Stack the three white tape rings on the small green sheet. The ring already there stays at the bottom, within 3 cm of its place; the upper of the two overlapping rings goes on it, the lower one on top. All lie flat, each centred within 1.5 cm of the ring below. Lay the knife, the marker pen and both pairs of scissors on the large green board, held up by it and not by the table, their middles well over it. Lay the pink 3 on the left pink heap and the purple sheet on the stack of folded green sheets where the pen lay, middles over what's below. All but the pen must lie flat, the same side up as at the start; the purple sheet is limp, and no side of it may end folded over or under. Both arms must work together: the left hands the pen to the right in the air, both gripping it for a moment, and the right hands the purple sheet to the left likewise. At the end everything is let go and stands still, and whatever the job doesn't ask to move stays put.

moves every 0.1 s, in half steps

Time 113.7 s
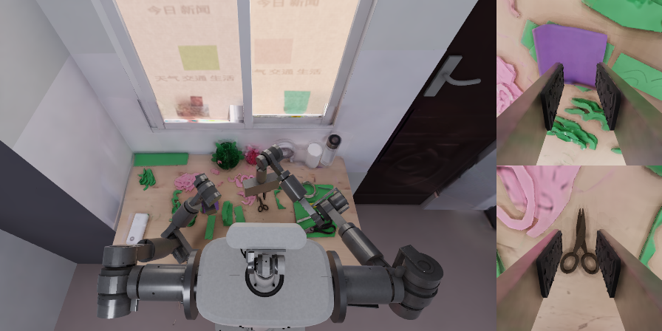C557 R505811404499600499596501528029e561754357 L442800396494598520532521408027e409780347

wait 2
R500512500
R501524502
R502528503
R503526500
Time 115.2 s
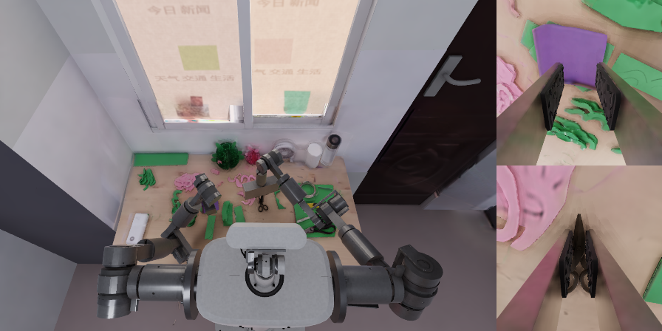C557 R505818405500600499596501528010e562756355 L442800396494598520532521408027e409780347

R500476500
R500472500
R500472500
R501472502
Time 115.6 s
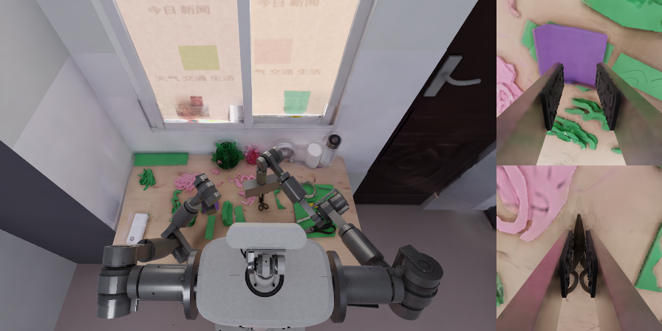C557 R505813404500600499596501528010e562754356 L442800396494598520532521408027e409780347

R500472503
R498472501
R500480500
R500492500
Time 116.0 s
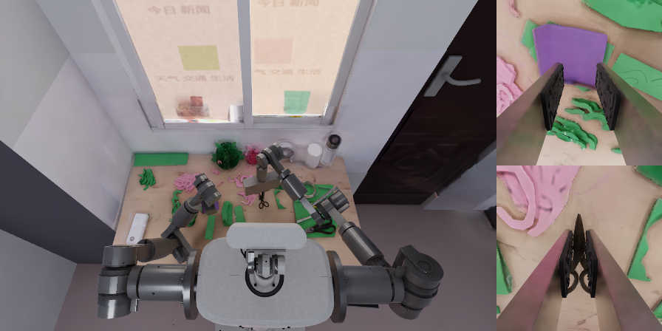C557 R505809405500600499596501528010e562753358 L442800396494598520532521408027e409780347

hold
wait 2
R519498508e514504504
R575500530498500501491e551514513
R644502554497498502491e601524522
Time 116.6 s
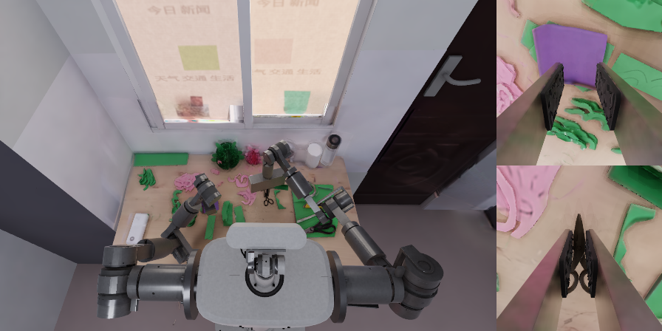C557 R516808409498600499596502529010e570754359 L442800396494598520532521408027e409780347

R705500563e640530522
R744494558498498501491e664530511
R757490542500498500491e670524499
R740484520503498498491e657518486
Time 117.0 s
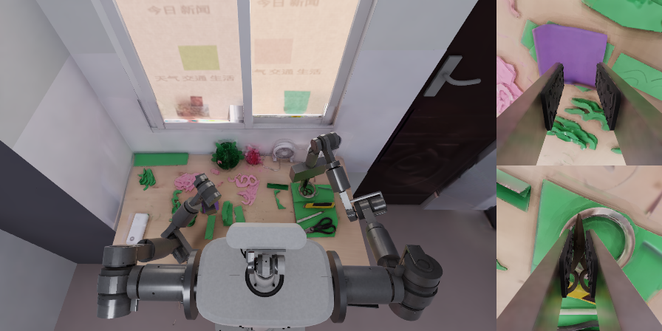C557 R566806420498600499595502532010e601759361 L442800396494598520532521408027e409780347

R692480504e625510481
R621488499502500496491e577502485
R547496499e531502494
R510500500
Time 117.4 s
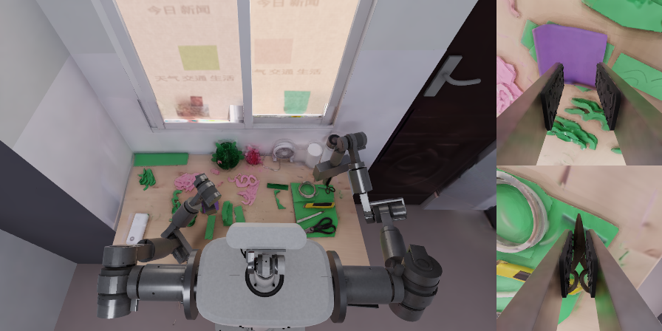C557 R587803420500600500595500533010e616760359 L442800396494598520532521408027e409780347

hold
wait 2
R500512500
R499524498
R499528498
